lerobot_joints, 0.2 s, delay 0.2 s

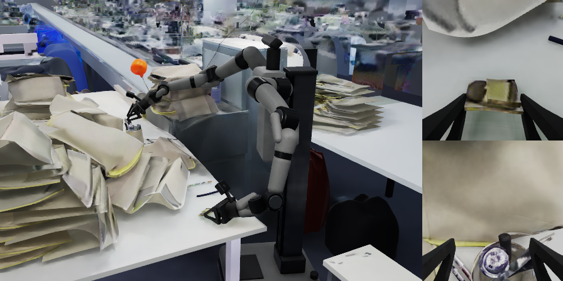R joints -48 38 -32 -49 51 26 -15, 660 -402 155, 77 7 -63, 9 -100 0, 75. L joints -8 83 -62 -72 71 -59 -45, 302 427 26, 71 -59 -38, -65 -76 -1, 54. Camera 443 1799 812, -10 -93 -34, -99 10 0
{"right_j1.pos": -48.2, "right_j2.pos": 37.6, "right_j3.pos": -31.5, "right_j4.pos": -49.4, "right_j5.pos": 50.8, "right_j6.pos": 25.6, "right_j7.pos": -14.8, "right_grip.pos": 83, "left_j1.pos": -8.2, "left_j2.pos": 83.3, "left_j3.pos": -62.1, "left_j4.pos": -72.0, "left_j5.pos": 71.3, "left_j6.pos": -59.1, "left_j7.pos": -45.0, "left_grip.pos": 60}

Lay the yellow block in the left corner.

{"right_j1.pos": -47.5, "right_j2.pos": 37.6, "right_j3.pos": -31.4, "right_j4.pos": -49.1, "right_j5.pos": 50.6, "right_j6.pos": 25.0, "right_j7.pos": -15.2, "right_grip.pos": 85, "left_j1.pos": -7.5, "left_j2.pos": 82.1, "left_j3.pos": -61.2, "left_j4.pos": -70.7, "left_j5.pos": 71.8, "left_j6.pos": -59.2, "left_j7.pos": -45.7, "left_grip.pos": 14}
